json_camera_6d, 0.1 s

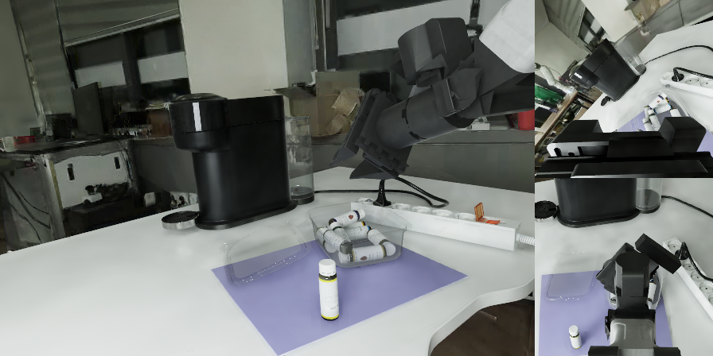R 121 -16 555, -35 15 92, 83 50 24, 38. Camera 294, -9 -97 -22
{"arm": {"position": [0.121, -0.016, 0.555], "rotation": [0.427, -0.853, 0.300, 0.833, 0.500, 0.237], "gripper": 0.038}}

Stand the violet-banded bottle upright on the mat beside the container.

{"arm": {"position": [0.134, -0.014, 0.589], "rotation": [0.588, -0.753, 0.294, 0.795, 0.605, -0.040], "gripper": 0.038}}
